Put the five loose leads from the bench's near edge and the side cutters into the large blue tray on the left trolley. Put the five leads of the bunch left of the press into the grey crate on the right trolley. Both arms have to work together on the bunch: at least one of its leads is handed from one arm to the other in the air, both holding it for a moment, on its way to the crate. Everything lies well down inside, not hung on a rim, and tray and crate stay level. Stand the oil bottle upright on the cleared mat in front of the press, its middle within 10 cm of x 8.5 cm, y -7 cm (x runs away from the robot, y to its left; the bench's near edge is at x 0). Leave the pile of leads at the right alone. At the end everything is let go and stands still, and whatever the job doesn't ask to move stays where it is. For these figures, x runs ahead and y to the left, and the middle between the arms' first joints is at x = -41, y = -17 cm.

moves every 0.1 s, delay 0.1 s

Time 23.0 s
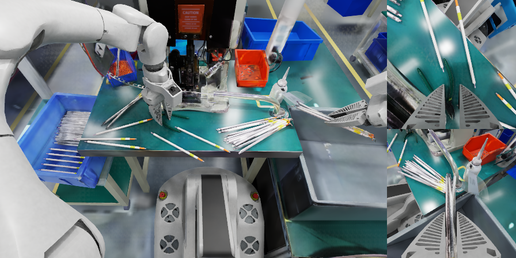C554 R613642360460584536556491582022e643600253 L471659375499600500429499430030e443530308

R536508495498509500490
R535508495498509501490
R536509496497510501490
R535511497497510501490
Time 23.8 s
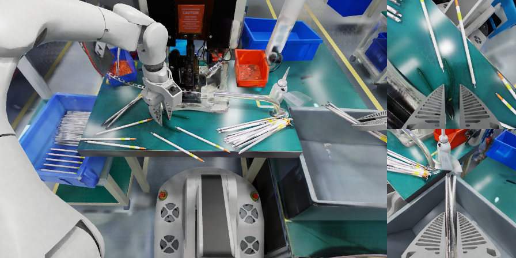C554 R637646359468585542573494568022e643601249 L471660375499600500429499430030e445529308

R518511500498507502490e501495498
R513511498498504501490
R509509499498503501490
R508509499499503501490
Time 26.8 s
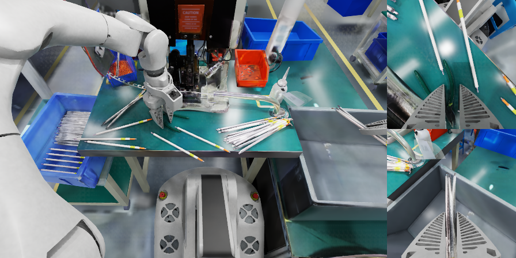C554 R649654359470585543583500556022e644599249 L471664375500600500429500430030e445531309

L497505500
L497506500
L498506500
L497506500
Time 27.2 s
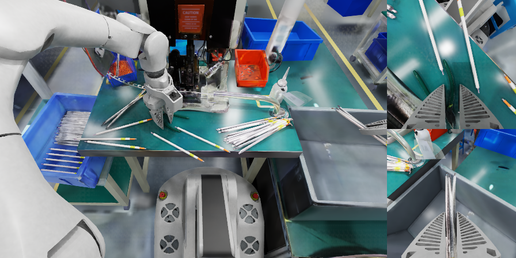C554 R649654359470585543583500556022e644599249 L471665375500600500429500430030e445531310

L500500500
hold
hold
hold
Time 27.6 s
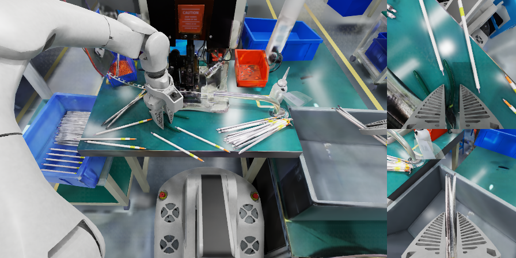C554 R649654359470585543583500556022e644599249 L472665375500600500429500430030e446531310

hold
hold
L499500500500500499470
L499500500500500499470
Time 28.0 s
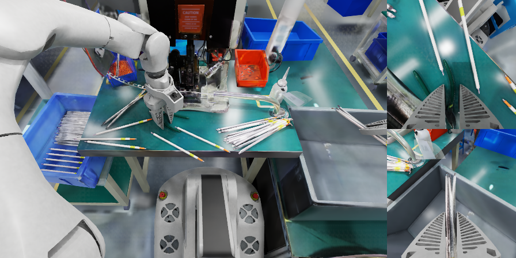C554 R649654359470585543583500556022e644599249 L472665375500600500429500429021e446531310

L500500500500500500489
L500500500500501500491
L500500500500501500491
L500500500500500500491
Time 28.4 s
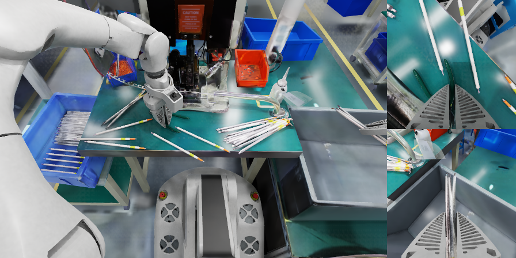C554 R649654359470585543583500556022e644599249 L471665375500600500429500430010e445531310

hold
hold
L500493500
L500486500
L501475500
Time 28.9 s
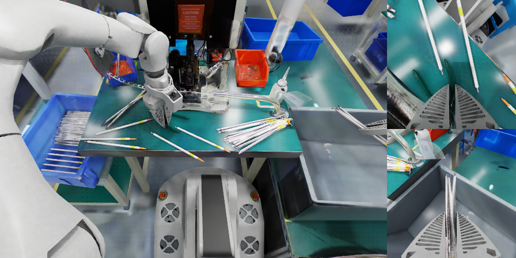C554 R649654359470585543583500556022e644599249 L471664375500600500429500430010e445531309

L502469500
L502478502
L501491502
L501498500
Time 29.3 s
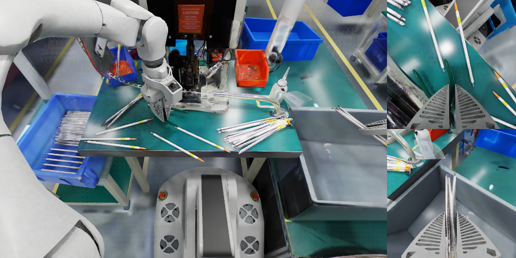C554 R649654359470585543583500556022e644599249 L471656375500600500429500430010e444527307

L501498500
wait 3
R500514500 L488499496500497500491
R500528500 L474499493500494500491
R499535499 L467498493500492500491
